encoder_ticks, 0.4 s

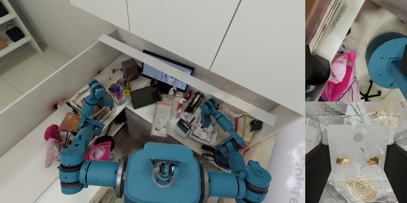R joints 146 -79 37 72 51 -109 -45, 495 -337 44, -10 -4 -99, -99 0 10, 43. L joints -132 -79 114 -114 -42 141 -46, 470 405 230, 4 -3 -100, -2 -100 3, 72. Camera -110 48 1288, 53 2 -85, 8 -100 2
3710,1147,2473,2864,2625,811,1531,43,549,1150,3340,748,1572,3654,1525,72

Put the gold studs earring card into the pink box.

3713,1147,2474,2864,2627,808,1532,40,549,1150,3340,748,1572,3654,1525,72
